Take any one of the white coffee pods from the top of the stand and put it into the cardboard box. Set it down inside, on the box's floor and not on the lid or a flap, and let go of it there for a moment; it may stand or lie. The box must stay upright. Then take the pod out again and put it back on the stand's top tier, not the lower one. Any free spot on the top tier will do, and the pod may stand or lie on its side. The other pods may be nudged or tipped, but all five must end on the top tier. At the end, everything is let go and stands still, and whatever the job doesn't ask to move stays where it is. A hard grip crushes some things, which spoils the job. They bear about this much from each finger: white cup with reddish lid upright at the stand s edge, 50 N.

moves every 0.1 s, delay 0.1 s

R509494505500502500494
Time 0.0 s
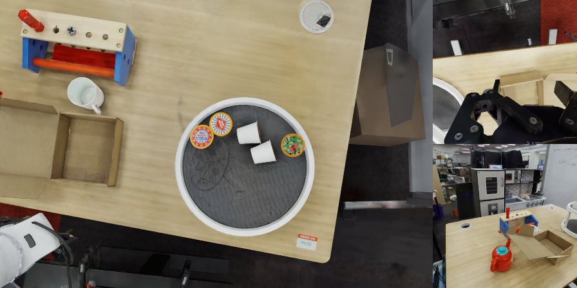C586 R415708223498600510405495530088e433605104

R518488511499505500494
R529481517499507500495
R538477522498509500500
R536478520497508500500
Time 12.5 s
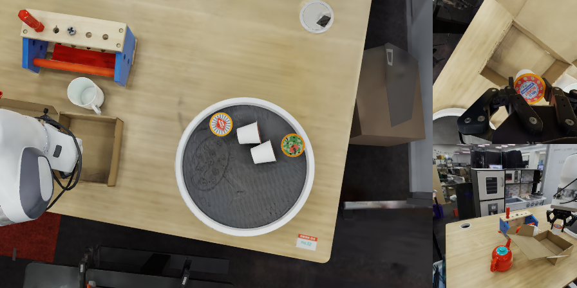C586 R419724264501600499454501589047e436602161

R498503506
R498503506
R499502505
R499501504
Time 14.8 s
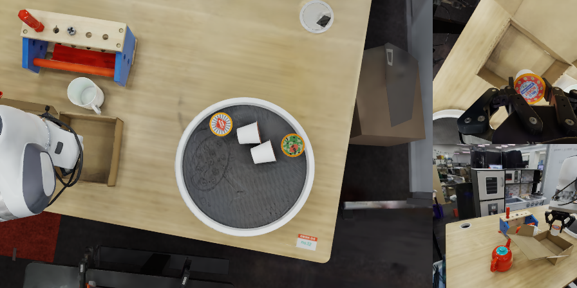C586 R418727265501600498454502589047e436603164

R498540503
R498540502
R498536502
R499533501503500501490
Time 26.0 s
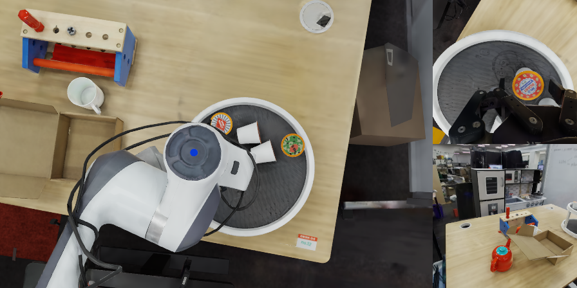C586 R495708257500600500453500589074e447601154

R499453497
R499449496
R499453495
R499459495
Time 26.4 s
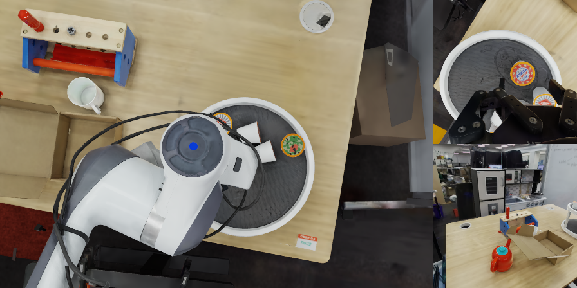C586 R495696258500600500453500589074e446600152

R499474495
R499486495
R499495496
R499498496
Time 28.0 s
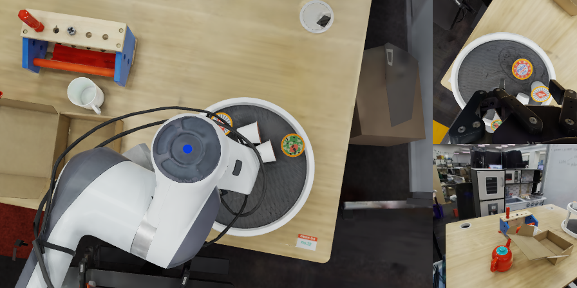C586 R495688256500600499453501588074e444600149

hold
hold
hold
hold
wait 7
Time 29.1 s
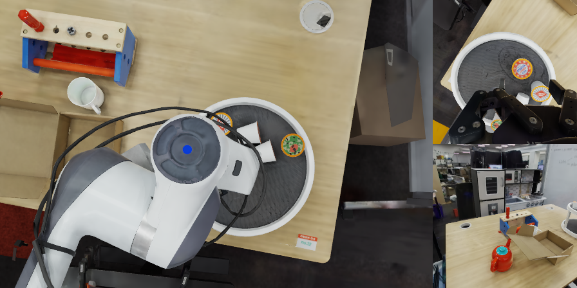C586 R495688256500600500454500589074e444600149

hold
hold
hold
hold
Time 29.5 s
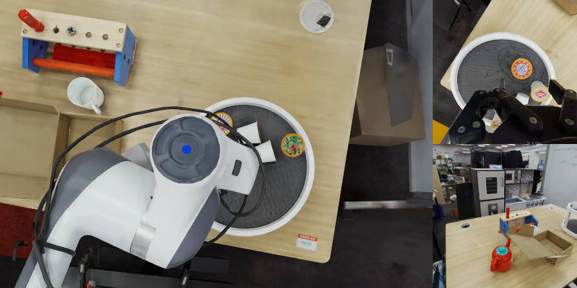C586 R495688256500600500454500589074e444600149

hold
hold
hold
hold
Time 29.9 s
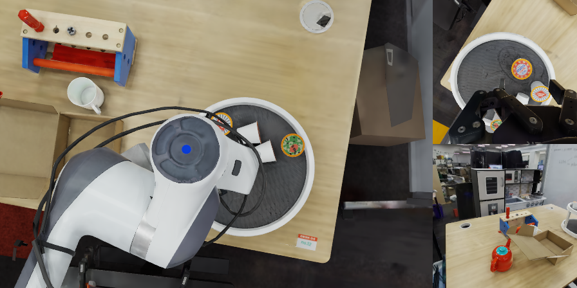C586 R495688256500600500453500589074e444600149

done
